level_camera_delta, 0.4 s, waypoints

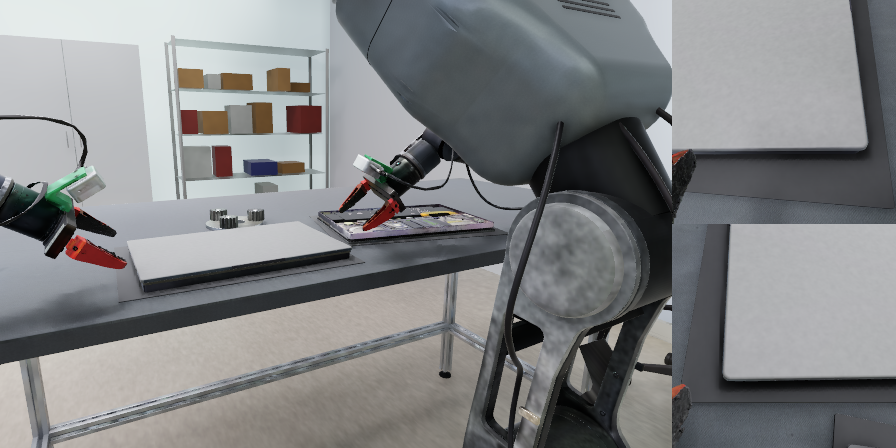R 42 181 829, -76 62 -21, -41 -20 89, 94. L -329 185 624, 63 56 53, 52 21 -83, 93. Camera 254, 0 23 97, 100 0 0

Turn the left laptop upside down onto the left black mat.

R498517499491499496500 L506519502490500495501
